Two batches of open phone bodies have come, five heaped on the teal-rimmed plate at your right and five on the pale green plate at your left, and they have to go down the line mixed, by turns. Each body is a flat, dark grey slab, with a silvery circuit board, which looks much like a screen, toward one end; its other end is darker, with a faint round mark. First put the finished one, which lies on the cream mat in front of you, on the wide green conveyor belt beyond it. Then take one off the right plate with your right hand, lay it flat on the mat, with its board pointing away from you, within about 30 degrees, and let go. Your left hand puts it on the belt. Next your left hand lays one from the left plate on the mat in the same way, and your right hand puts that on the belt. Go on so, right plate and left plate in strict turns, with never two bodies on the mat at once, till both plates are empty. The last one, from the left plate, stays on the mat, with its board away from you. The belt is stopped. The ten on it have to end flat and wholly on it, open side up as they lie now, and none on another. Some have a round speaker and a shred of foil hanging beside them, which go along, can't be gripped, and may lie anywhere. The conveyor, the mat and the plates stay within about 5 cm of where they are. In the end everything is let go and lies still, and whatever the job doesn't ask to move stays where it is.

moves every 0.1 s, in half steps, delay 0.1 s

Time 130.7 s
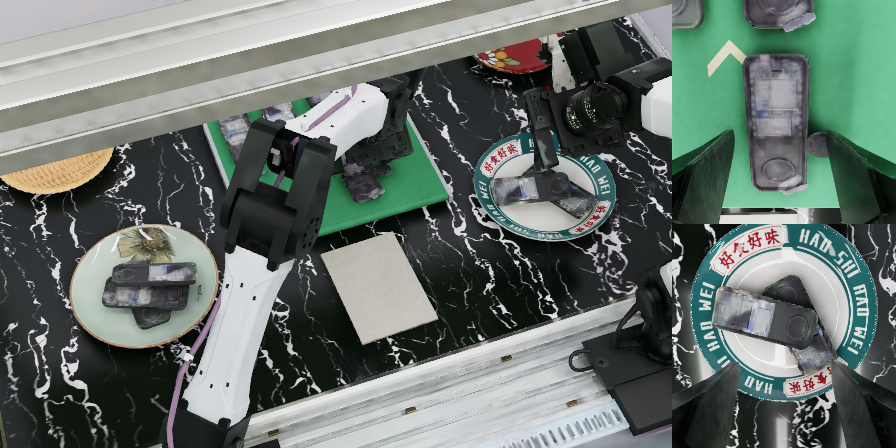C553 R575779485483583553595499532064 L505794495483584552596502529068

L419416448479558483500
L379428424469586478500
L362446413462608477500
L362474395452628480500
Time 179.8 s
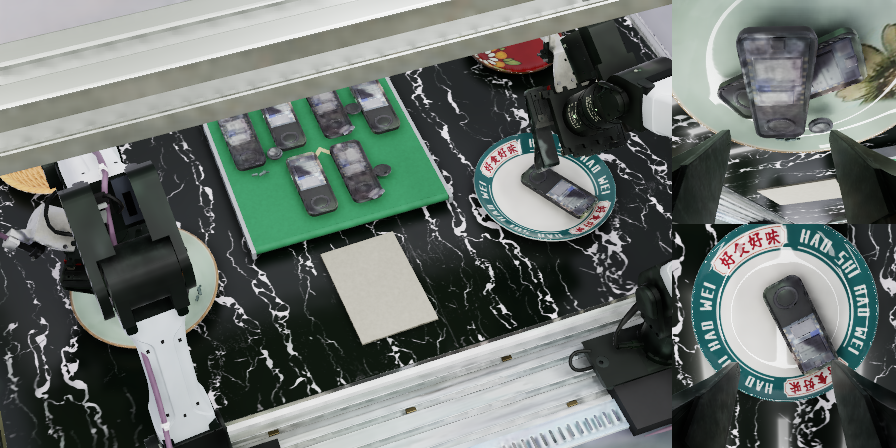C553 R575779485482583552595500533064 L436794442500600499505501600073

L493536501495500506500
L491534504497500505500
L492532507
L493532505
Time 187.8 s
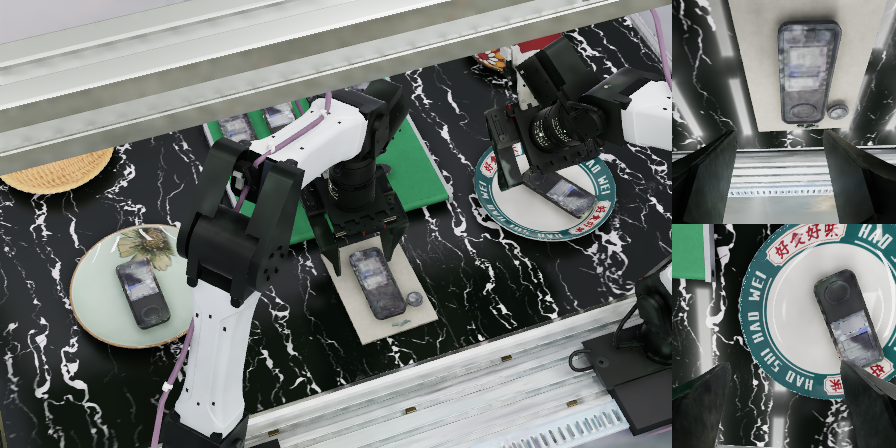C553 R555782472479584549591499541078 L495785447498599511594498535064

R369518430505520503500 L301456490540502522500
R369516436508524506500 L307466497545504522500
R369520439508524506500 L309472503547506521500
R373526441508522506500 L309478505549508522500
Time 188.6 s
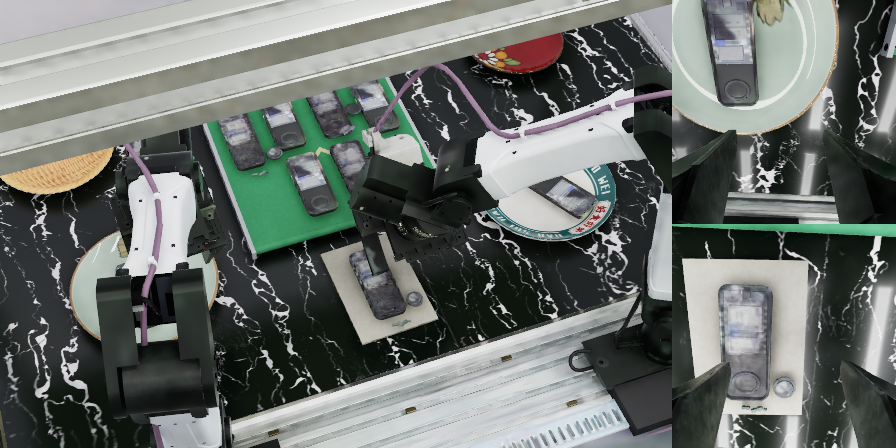C553 R515793450480583551593499537078 L440779441482588543592500539064

R479512494506514501500 L438498521525516513500
R499506502507510499500 L470496519519514507500
R503500504507508499500 L486492515515510505500
R503496504505504498500 L490490511513504504500
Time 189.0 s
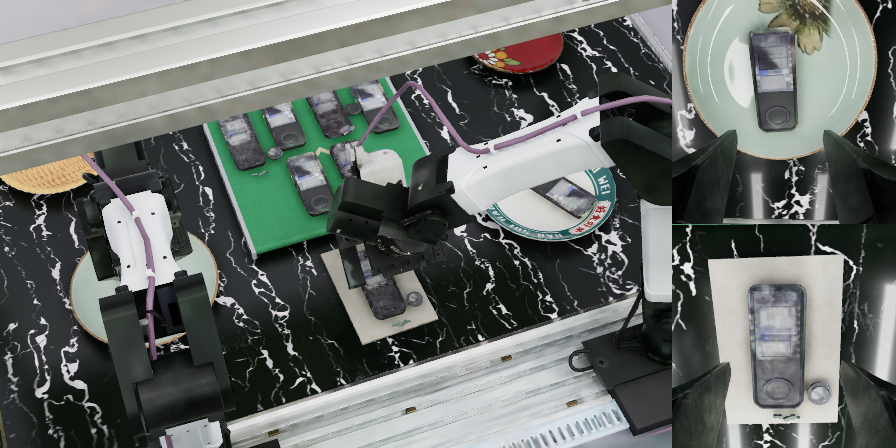C553 R513795450481583553594500533078 L436780443482586548594500534064

R505496503505504498500 L492492507512502504500
R505496503506502496500 L491494504510500503500
R505496503506502496500 L491496504508500502500
R505498503504502496500 L492496503508498502500
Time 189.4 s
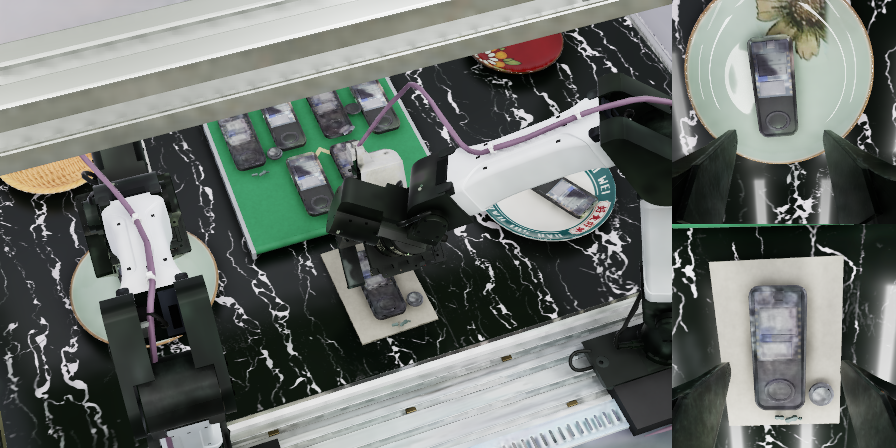C553 R513795450481582554595501532078 L435779443482584551594500533064

R508500502 L494496504
R510502503 L496498503
R509502500
R507502499
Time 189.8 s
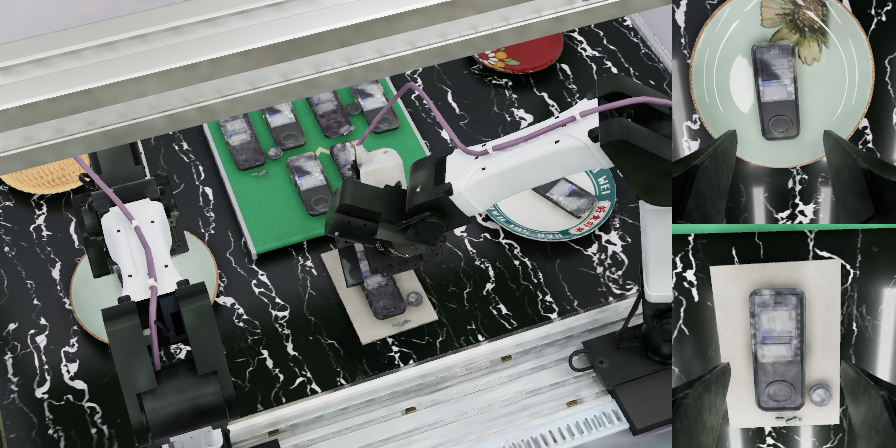C553 R513794450483582555595499531078 L434779444481582553594500533064

R503502499
hold
hold
hold
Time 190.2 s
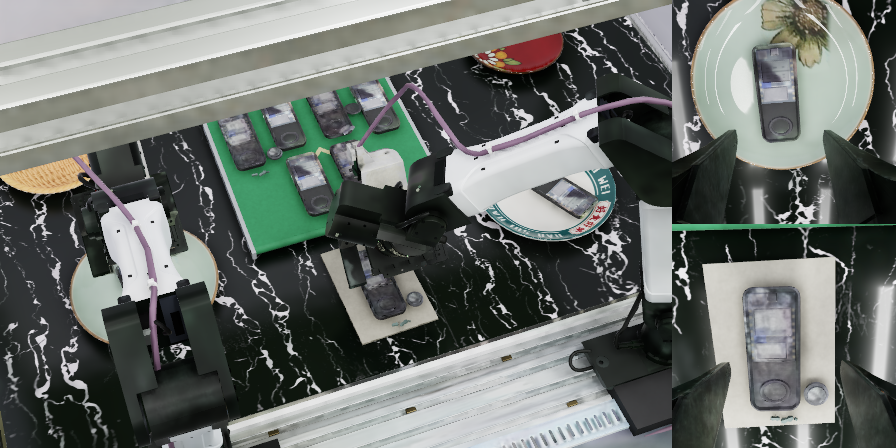C553 R513795450484582555595498531078 L434779444481582554594500533064

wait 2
R495506497
R491512496499498502500
R487522496
R485530495
R487530496
R490528497
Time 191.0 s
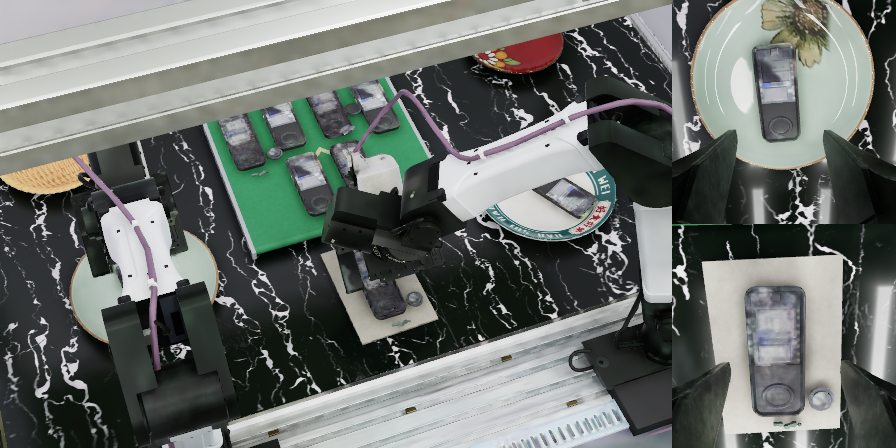C553 R512798450484582555595497532078 L434779444481582554594500533064

R495524497
R499524497
R505526498
R508528497
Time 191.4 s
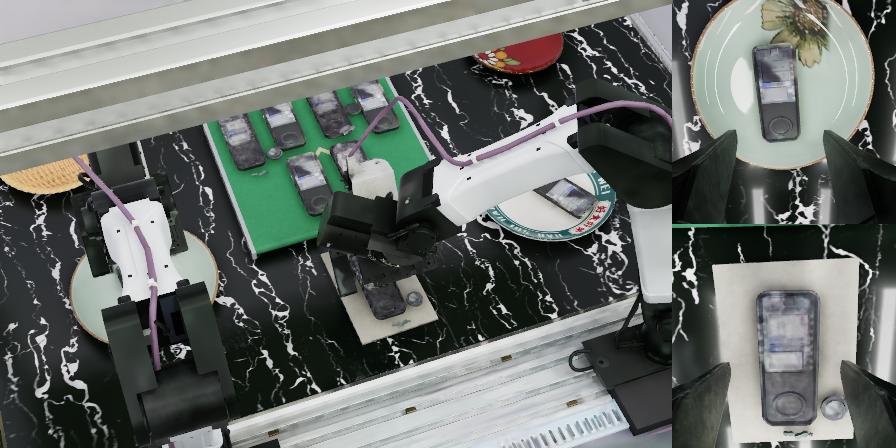C553 R510800450482582555595499532078 L434779444481582554594500533064

R511526496
R511522496
R513518497
R513516497
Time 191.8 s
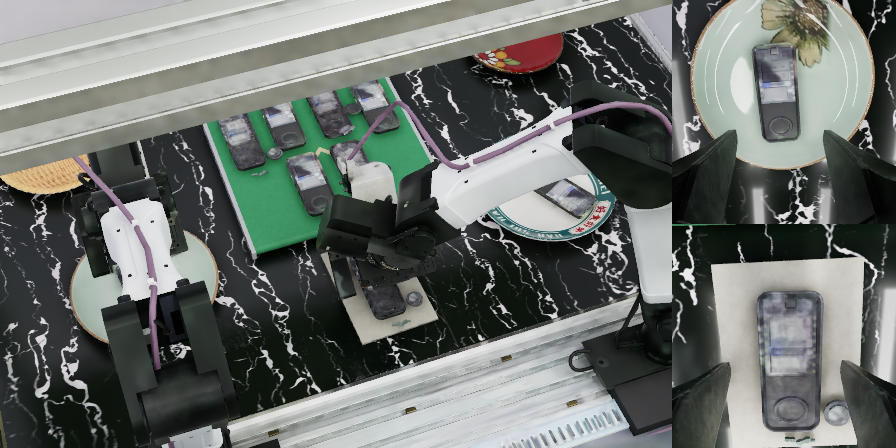C553 R510801450482581555595499532078 L434779444481582553594500533064

R513516497
R511512496
R504506497
hold
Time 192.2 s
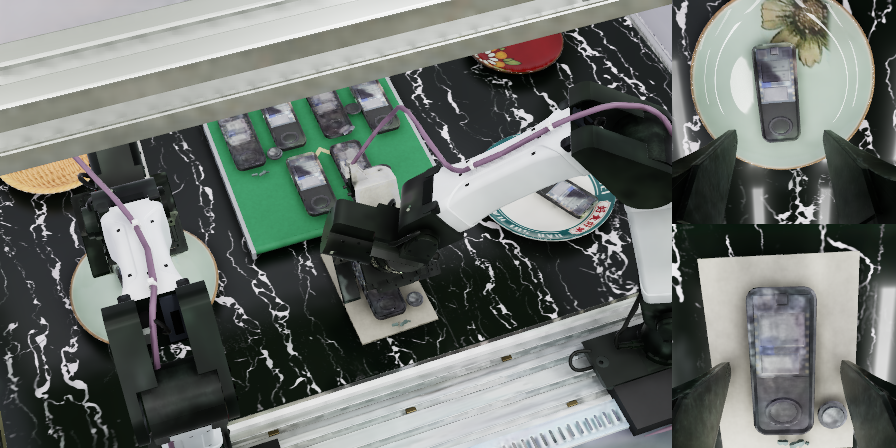C553 R512802450483582555595498532078 L434779444481583553594500533064

hold
hold
hold
hold
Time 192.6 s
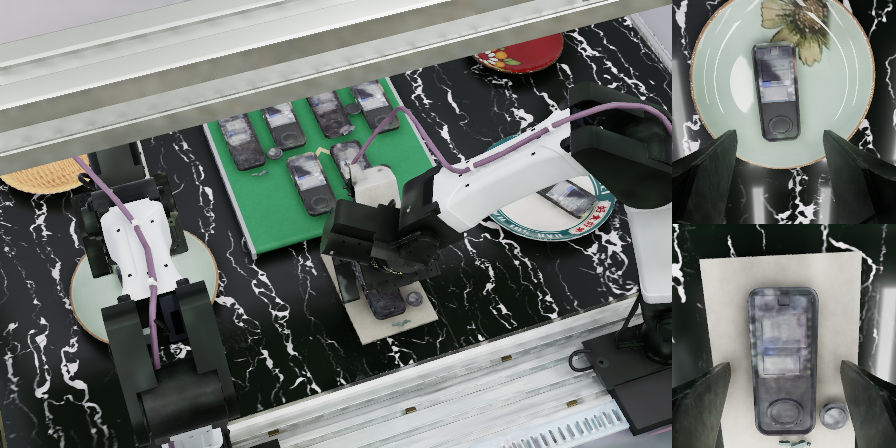C553 R511802450482582555595499532078 L434779444481583553594500533064

R501500498500498500460
R503500499500498500460
R501500498500498500460
R498498499500498500460
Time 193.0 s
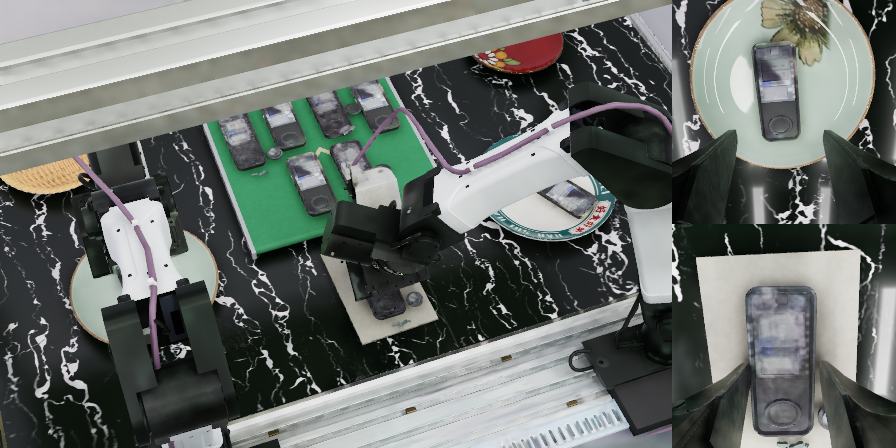C553 R512803450483582555595499532046 L434779444481583553594500533064

R498498499500500500460
R498498499500500500460
R498488499
R498478499
R499454502
R499428506
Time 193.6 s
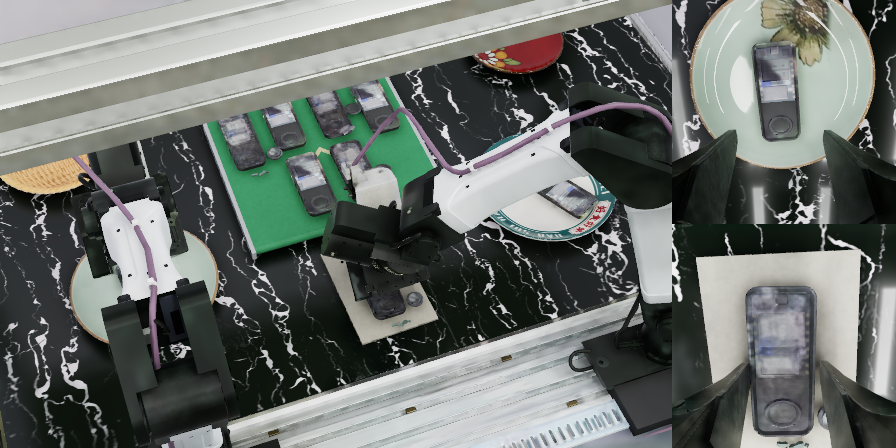C553 R512803449483582555595498532046 L434779444481583553594500533064

R502402532
R503384557
R514390601499498506490
R530406640
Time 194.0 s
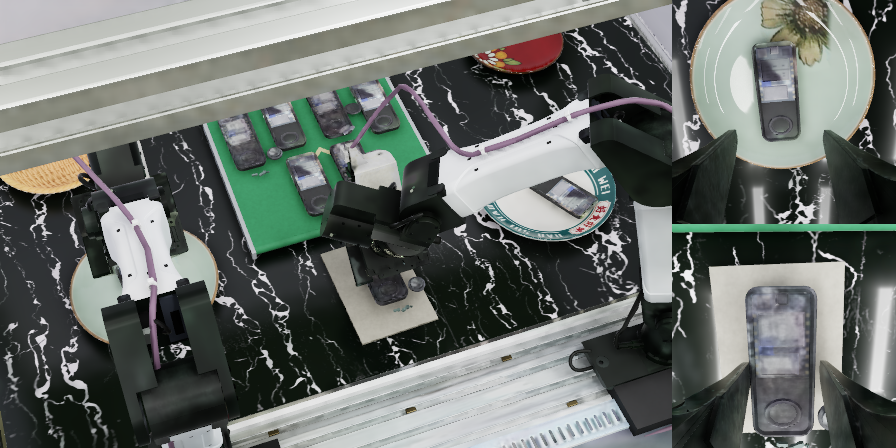C553 R512792454483582555595499532046 L434779444481583553594500533064

R538436660
R536456661501494498490
R524472644501488503490
R509482634504486506490
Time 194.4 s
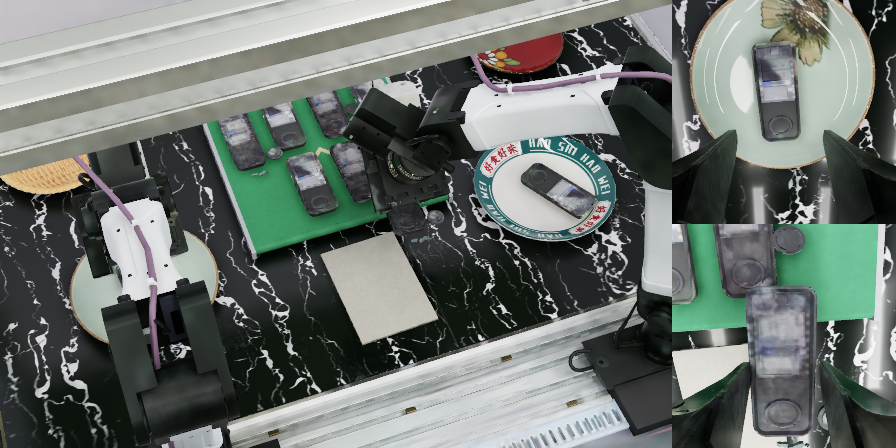C553 R522787481487583554596497528046 L434779444481583553594500533064

R500496616504486506490
R495508603504488506490
R489514584504488506490
R487512572504490509490
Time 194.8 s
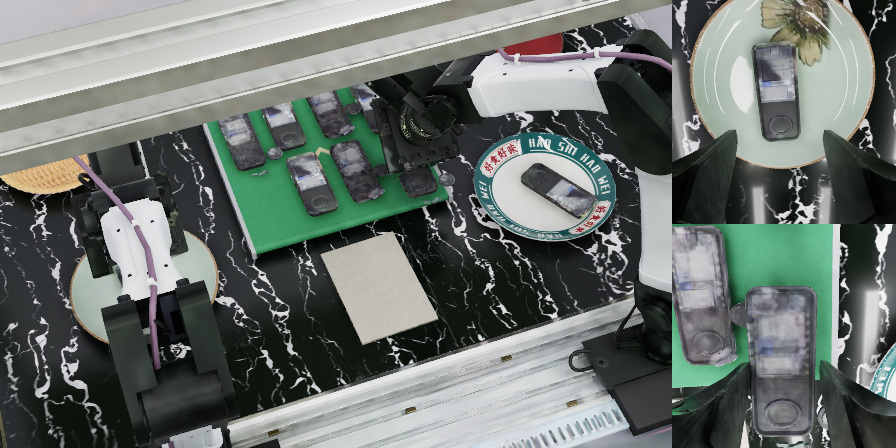C553 R525791492487584553595496530046 L434779444481583553594500533064

R482512558506492510490
R479514547506494510490
R479514537506496510490
R483516530505498507490
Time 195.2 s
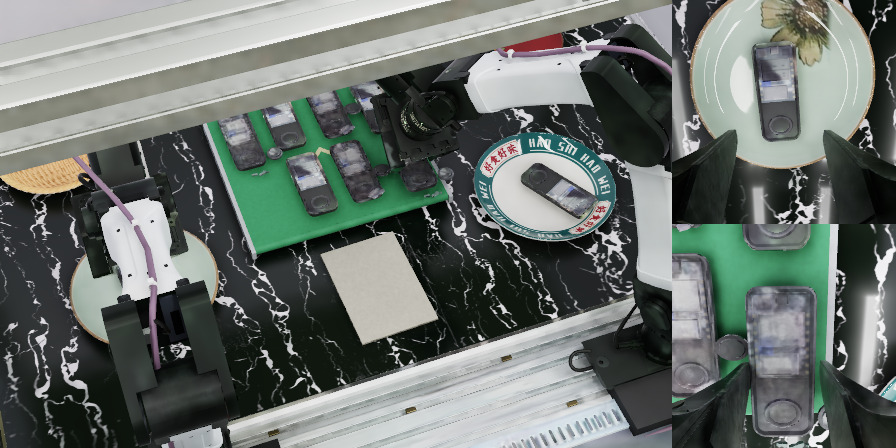C553 R524795497484583553595497532046 L434779444481583553594500533064

R490512524504498506490
R494512521504500506490
R498510517
R500508518
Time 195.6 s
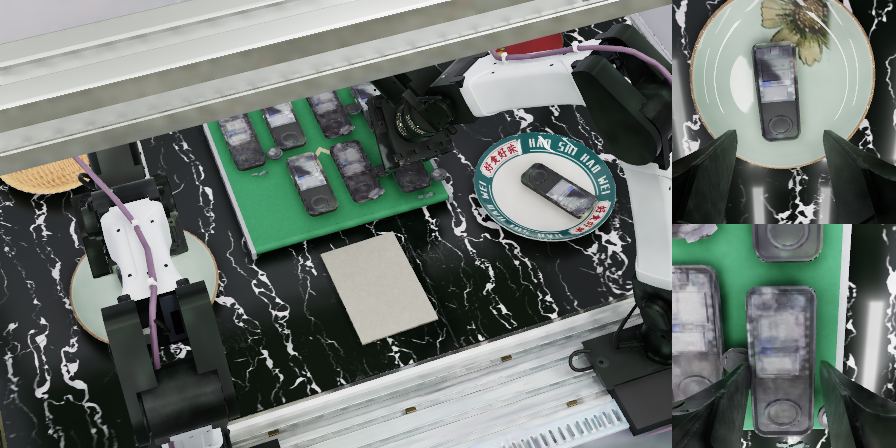C553 R523796498483582554594498533046 L434779444481583553594500533064

R501506516
R501504516
R501504516
R502504514
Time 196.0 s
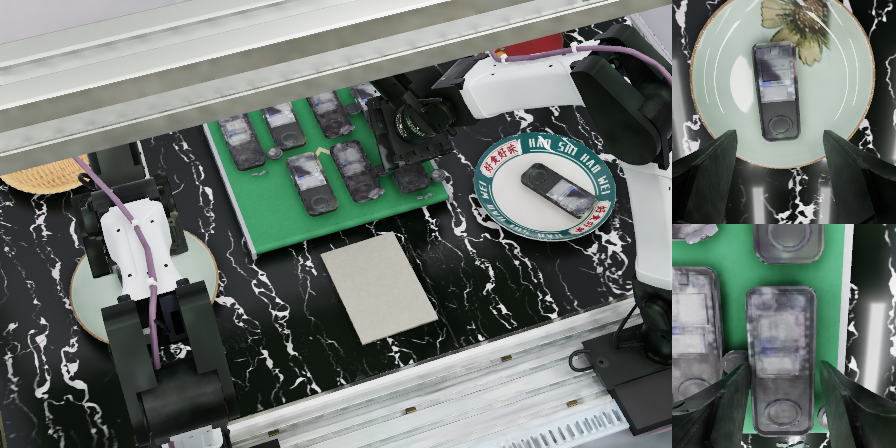C553 R522796498482582554594499533046 L434779444481583553594500533064

R502504514
R502502510
R498500504
hold
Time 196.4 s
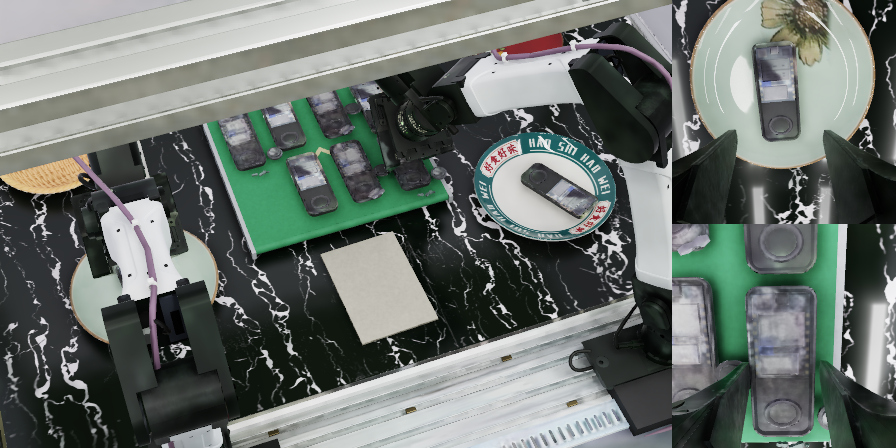C553 R523797500482582554595500532046 L434779444481583553594500533064

hold
hold
hold
R499500497500500500522
R499498497500500500522
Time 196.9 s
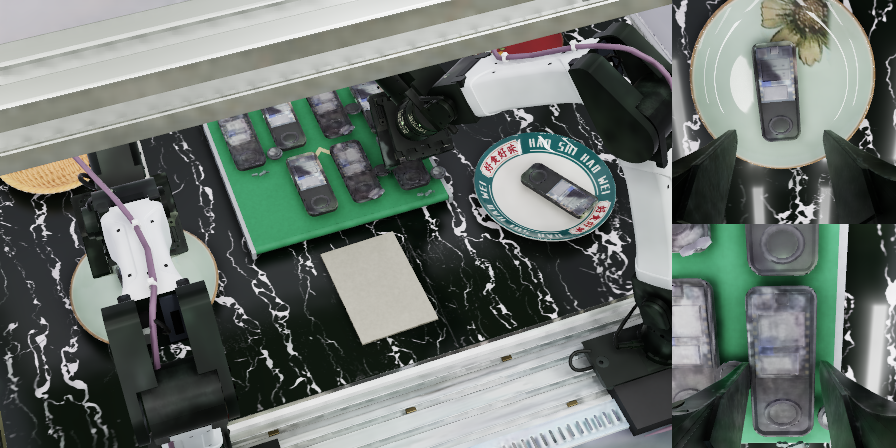C553 R523797500481582554595500532056 L434779444481583553594500533064

R500496500500500500522
R501492498
R501478498
R501462498
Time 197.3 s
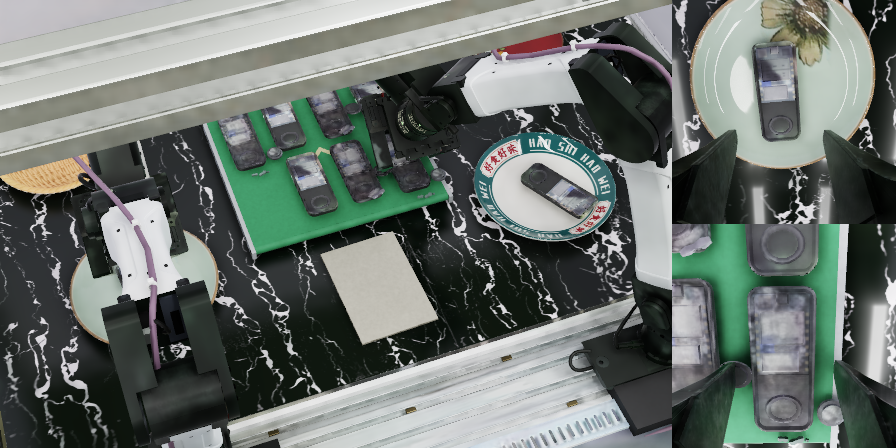C553 R523797500481582554595500532068 L434779444481583553594500533064

R508442497496498498500
R515420496496496498500
R544414493488488496500
R575416488480482495500
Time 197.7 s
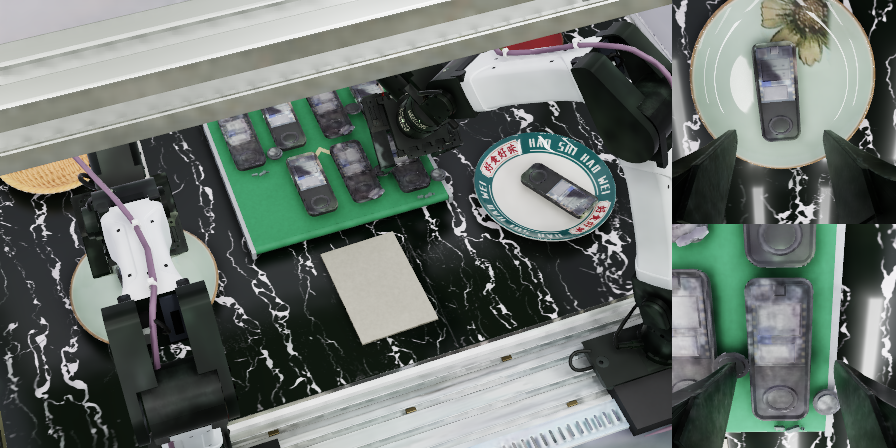C553 R526793499483585550594498535068 L434779444481583553594500533064

R619436477468474488500
R647460466459464484500
R664484450453456479500
R673504437446450473500
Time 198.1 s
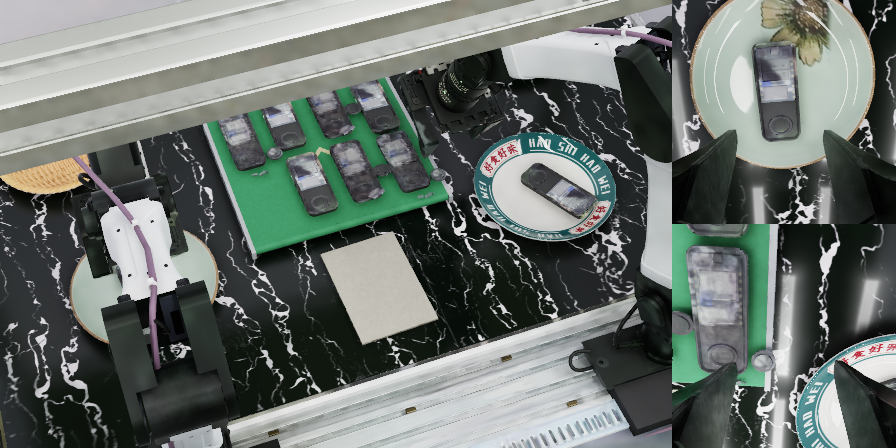C553 R544787500484592536590499543068 L434779444481583553594500533064

R672518425446448469500
R666522424447448467500
R640522429454452470500
R619520437461458476500
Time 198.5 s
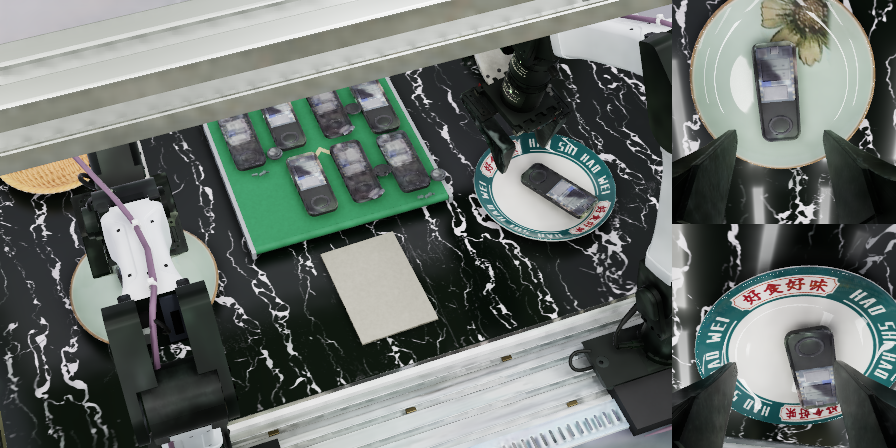C553 R571792493495599510579497561068 L434779444481583553594500533064

R577518449470468483500
R550518458477478488500
R527510469483486494500
R517506475487492496500
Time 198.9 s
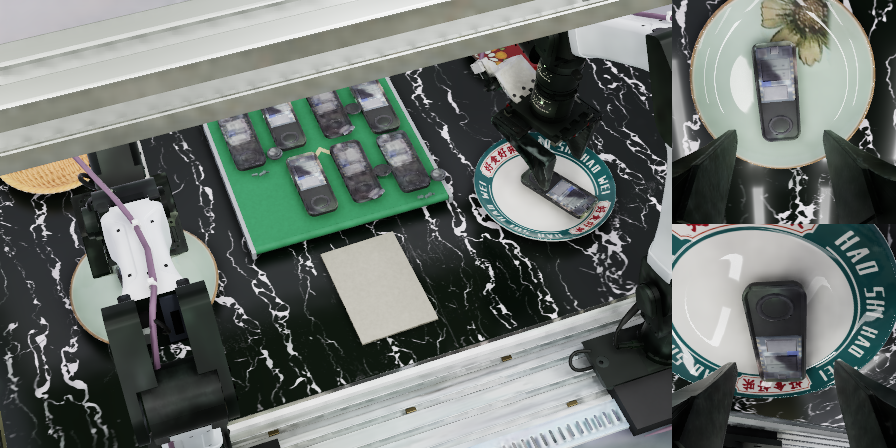C553 R577794490499600504572498569068 L434779444481583553594500533064

R513502478488496496500
R513502478488498496500
R512502477488500496500
R512502477488500496500
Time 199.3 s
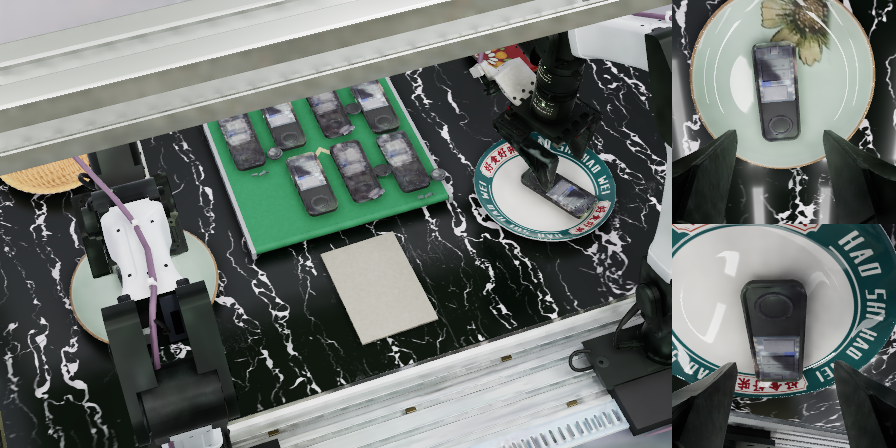C553 R577794490499600503571498571068 L434779444481583553594500533064

R511502479490502497500
R509502482492502498500
R504500488
R500498496
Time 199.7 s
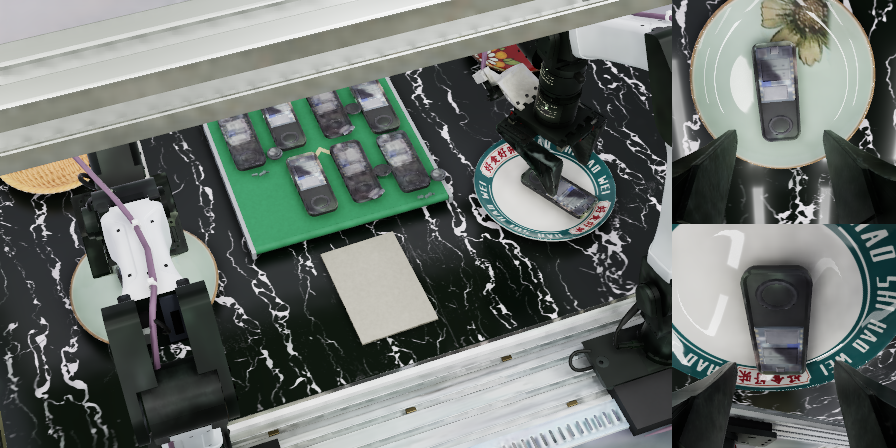C553 R579795488501600499571500570068 L434779444481583553594500533064

hold
R496498503
R496498503
R496500503
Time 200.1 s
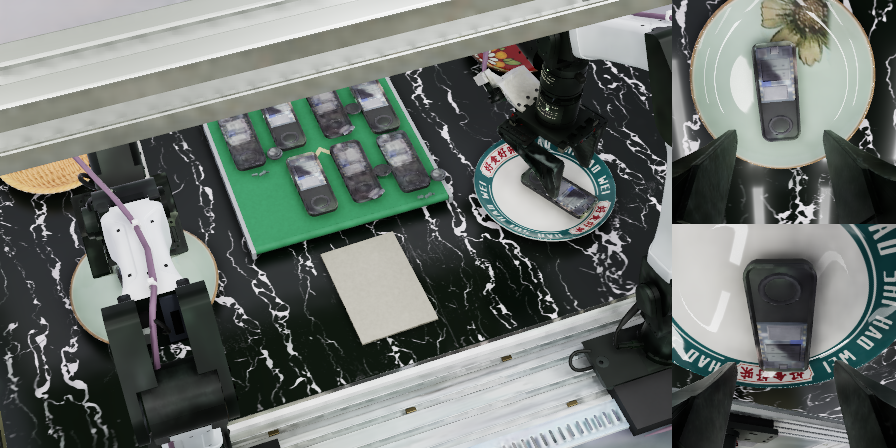C553 R579795487501600498571501570068 L434779444481583553594500533064

R498498504
R498498504
R498498504
R498500504
R498498504
R496504503502500496500
R496510503502498492500
R496522503501498489500
R498532504501500489500
R496534503501500489500
R499530502502500492500
R502526501503500495500
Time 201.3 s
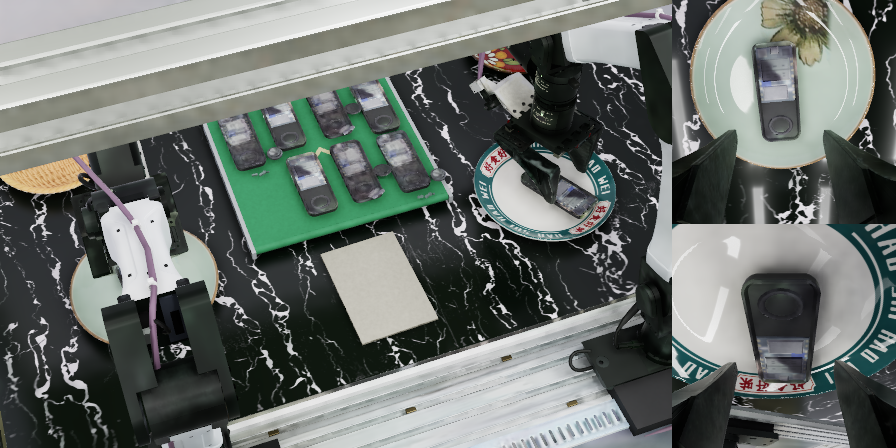C553 R579799487503600497571500570068 L434779444481583553594500533064

R502522501
R502520501
R502518501
R502516501
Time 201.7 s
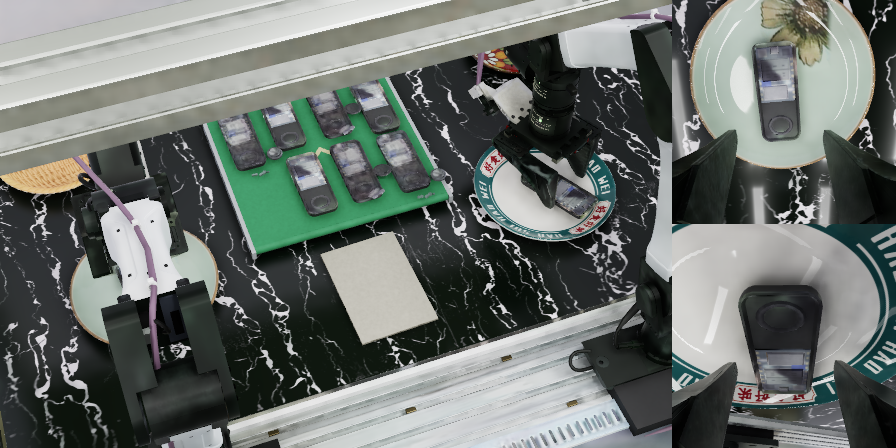C553 R579801487503600497571500570068 L434779444481583553594500533064

R503512499
R503508499
R503508499
R504506497
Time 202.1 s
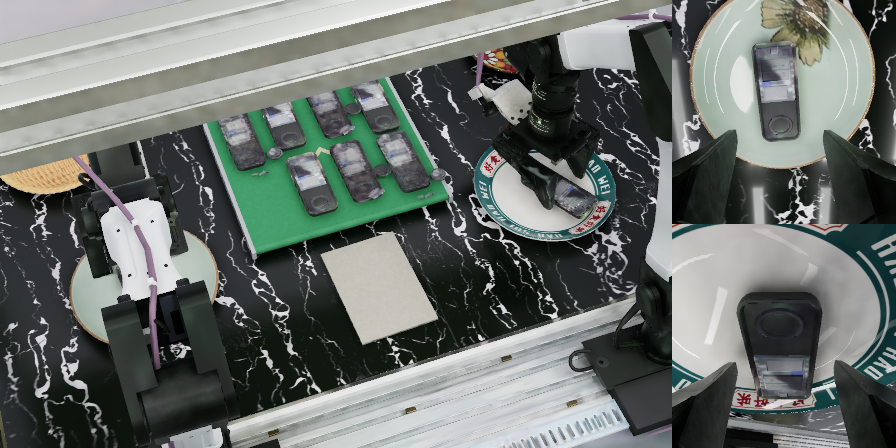C553 R579802488503600498571500570068 L434779444481583553594500533064

R504506497
R502506496
R501504498
hold
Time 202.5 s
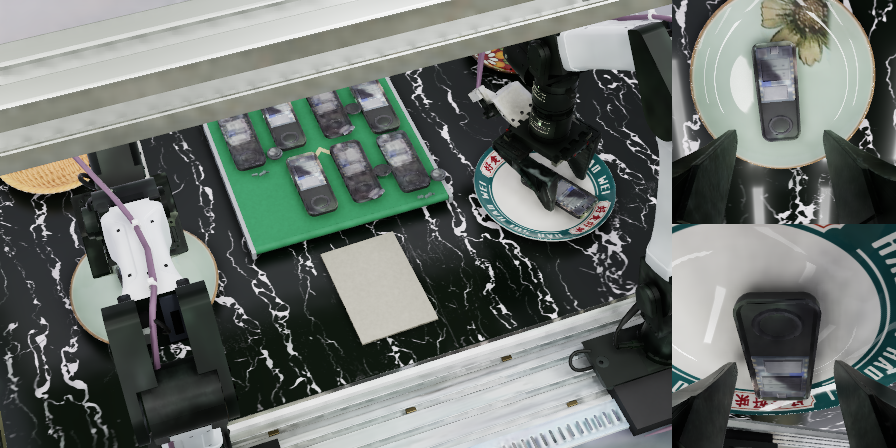C553 R579802487505600498571498571068 L434779444481583553594500533064

hold
hold
hold
R498500499500500500460
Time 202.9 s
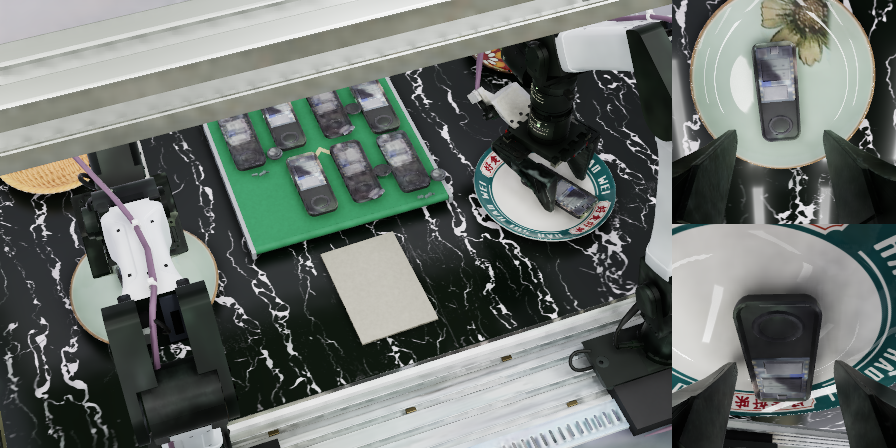C553 R579802487505600498571498570063 L434779444481583553594500533064

R498500499500500500460
R498500499500500500460
R500500500500500500460
R500500500500500500460
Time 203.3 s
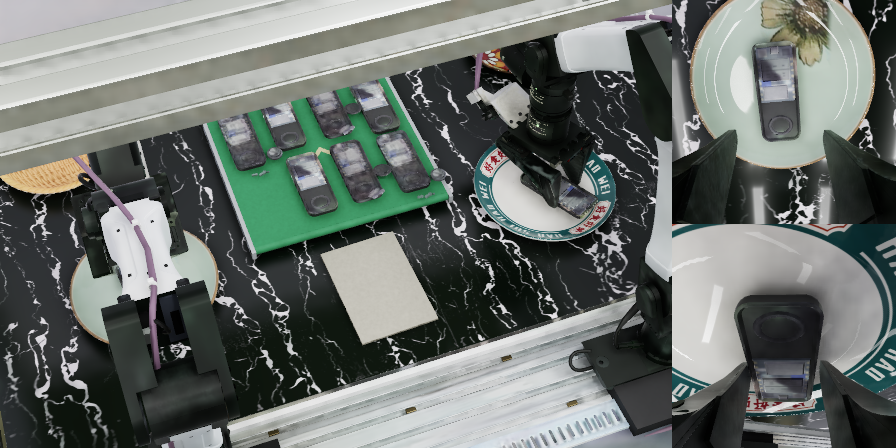C553 R579802487505600498571498570046 L434779444481583553594500533064

R500500500500500500460
R500492500
R500484500
R500464500
R500444500
R490424497502488501490
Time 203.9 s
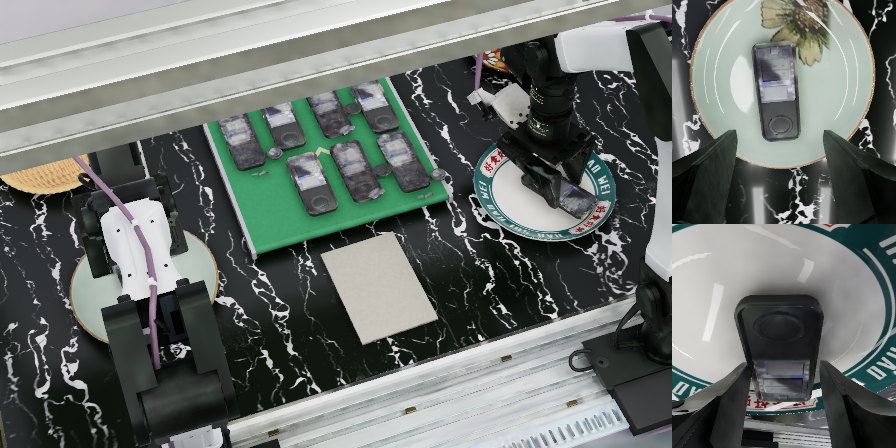C553 R579802486506600496571499571046 L434779444481583553594500533064

R477408497505478503490
R450410479506446505490
R430420465504420504490
R406440446502388505490
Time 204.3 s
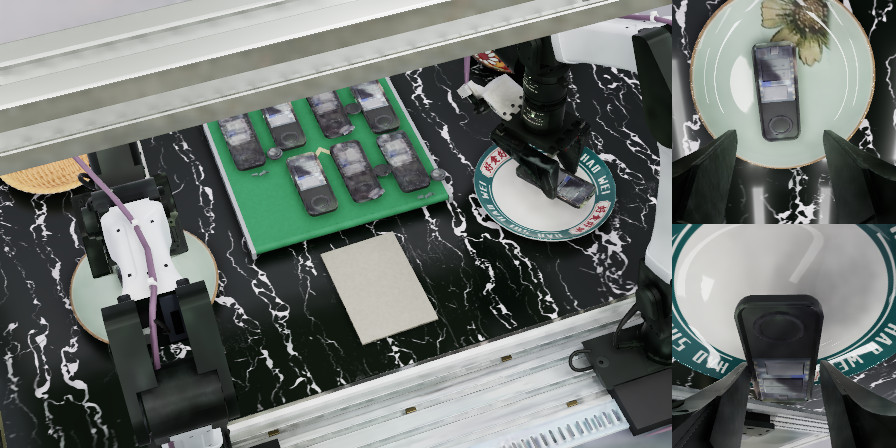C553 R571792482506600498552498585046 L434779444481583553594500533064

R392456439500368504490
R386464438501356507490
R382466441500352509490
R385468444499350511490
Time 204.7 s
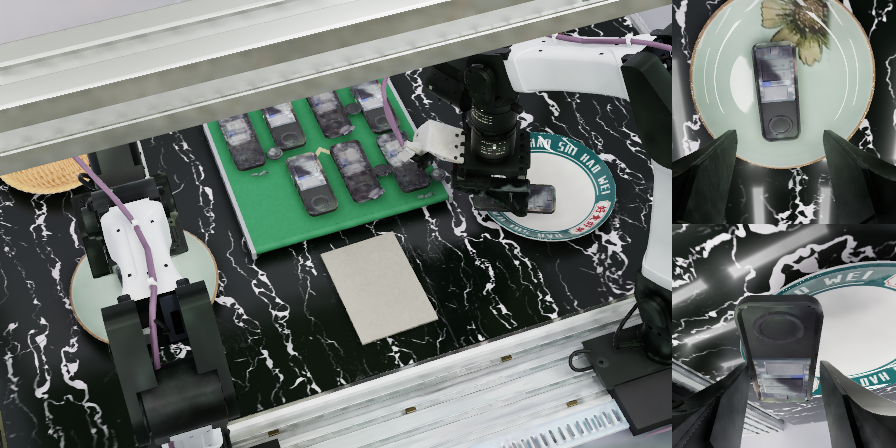C553 R556791472507600500495501600046 L434779444481583553594500533064

R386472450499350511490
R387480453497348510490
R388488455496346509490
R390498456494348508490
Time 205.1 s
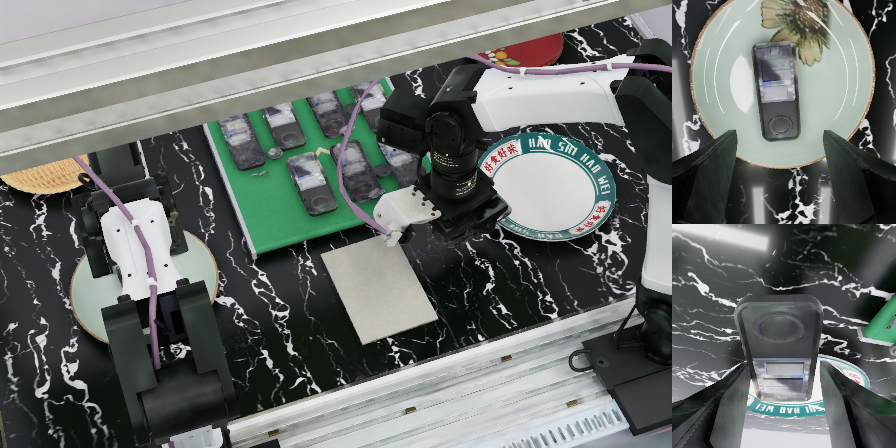C553 R541790462505600503430501571046 L434779444481583553594500533064

R388506455493352505490
R390508456493368505490
R388506455493382505490
R394504458494406508490
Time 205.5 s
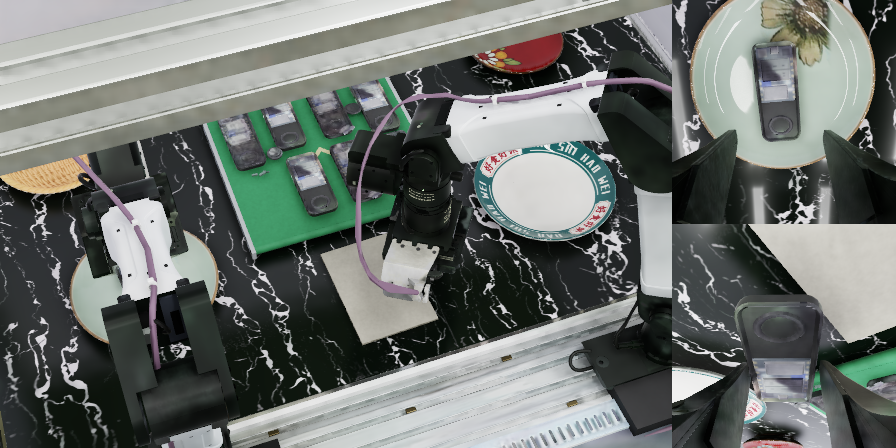C553 R527793455505600502401505515046 L434779444481583553594500534064

R403504458494424508490
R420510464494444508490
R435516470495458506490
R452522480495472506490
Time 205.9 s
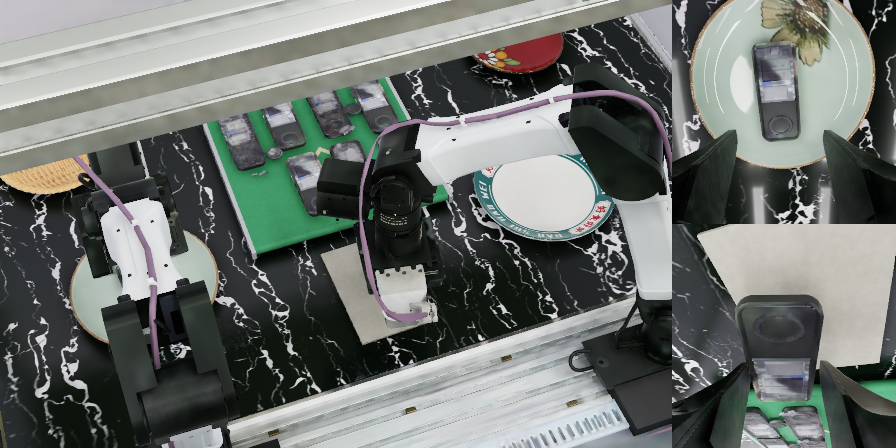C553 R516797450504600502401505484046 L434779444481583553594500533064

R463524488495480506490
R472520493496488507490
R479518494496490507490
R486514493496492504490
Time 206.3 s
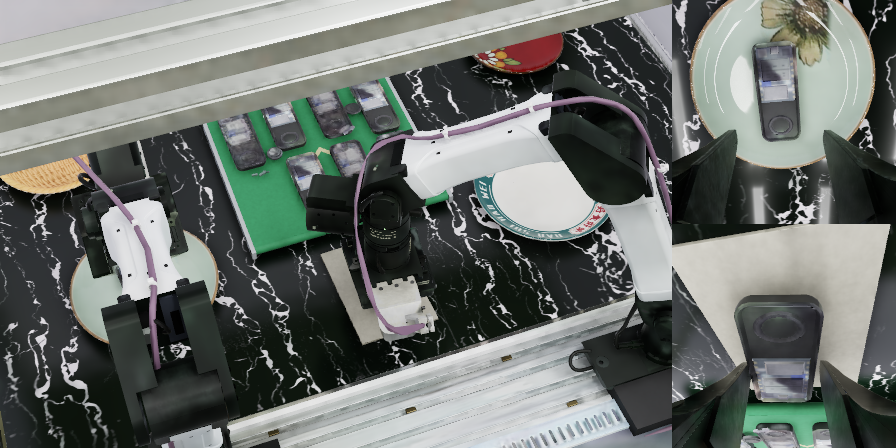C553 R513801449503600502402503479046 L434779444481583553594500534064

R493516492495494502490
R495512493495494502490
R496510491495494502490
R497506492495494502490
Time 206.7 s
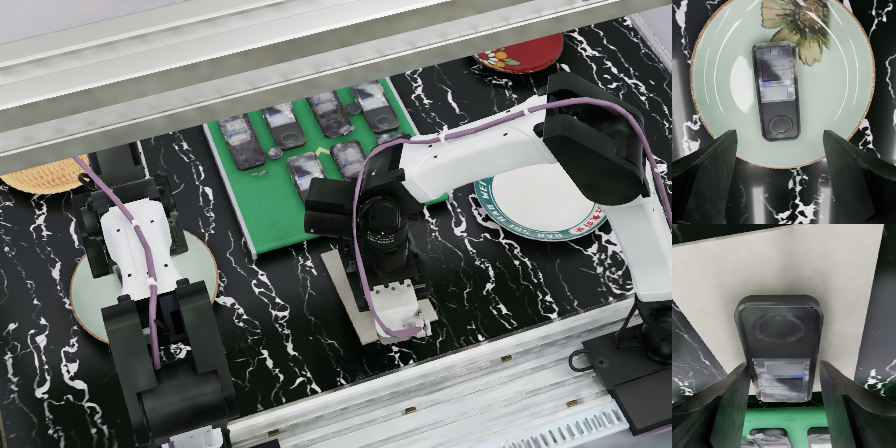C553 R512803449502600502402502479046 L434779444481583553594500534064

R497502492496494500490
R498502490494494499490
R498502490494494499490
R499502493494494499490
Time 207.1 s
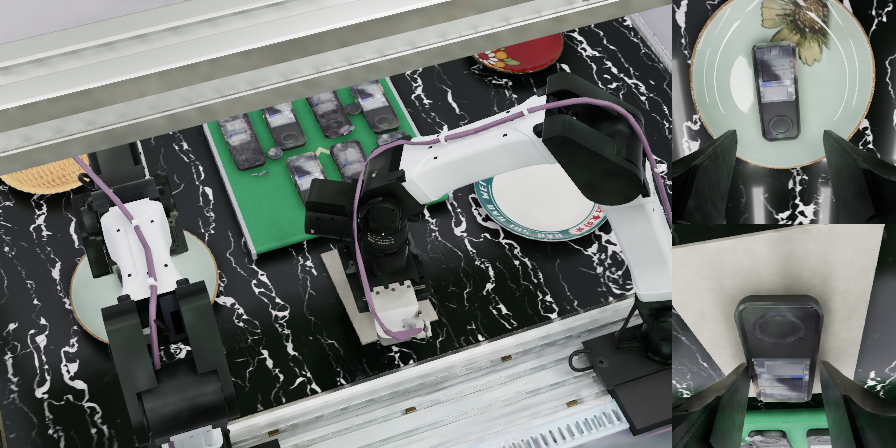C553 R512803449501600501403502477046 L434779444481583553594500534064

R498500495
R500498496
hold
hold
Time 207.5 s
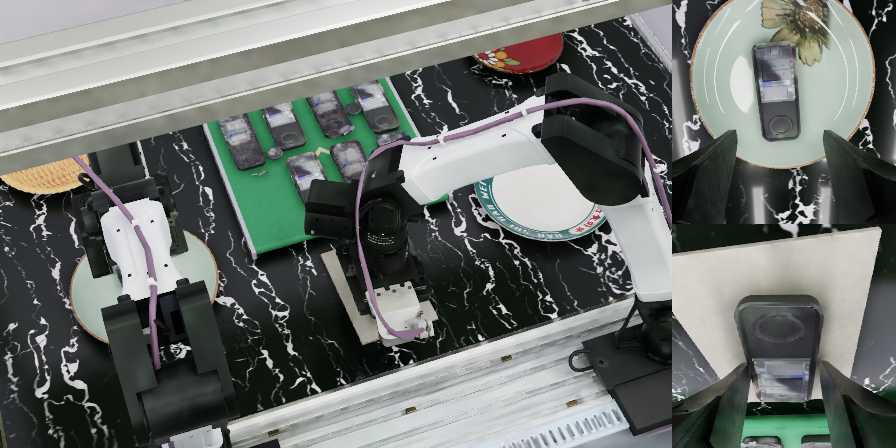C553 R512804448501600499403501476046 L434779444481583553594500534064

R501496503
R499496502
R498496504
R496496503
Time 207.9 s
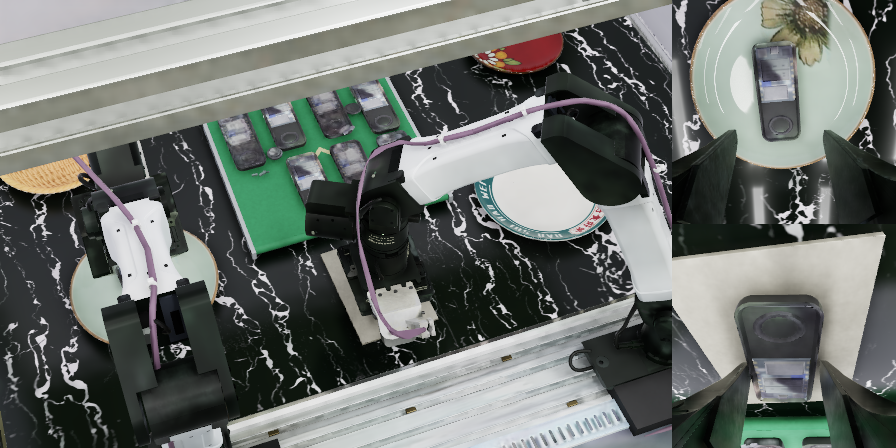C553 R512804448502600499403502475046 L434779444481583553594500534064

R496496503
R496496503
R496498503
R496498503
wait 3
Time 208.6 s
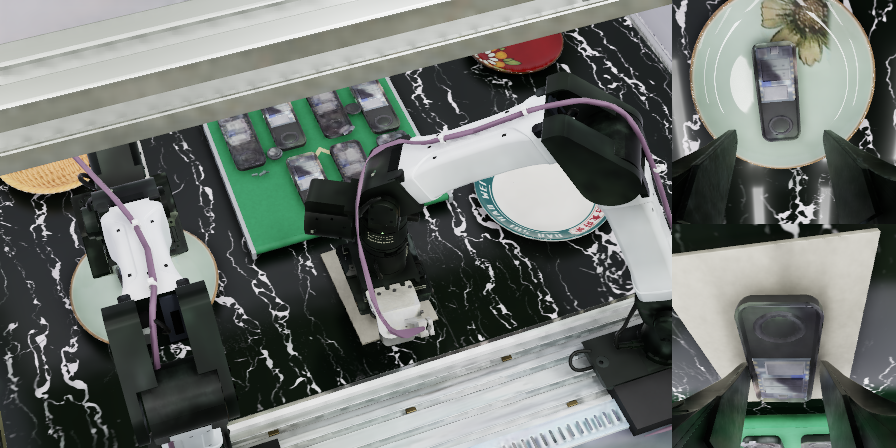C553 R512803448502600499403501475046 L434779444481583553594500534064

R501500503502502501518 L502500501500500500514
R502500501502502501518 L502500501500500500514
R502496501502502501518 L500500500500502500511
R501494503
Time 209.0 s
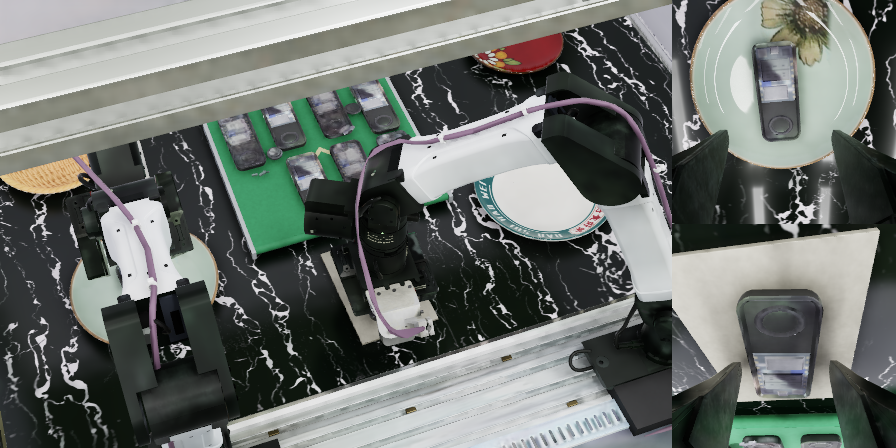C553 R512803448502600499403501475063 L434779444481583553594500534077

R501478503
R501462503
R506438505500508500500
R513422506498516499500
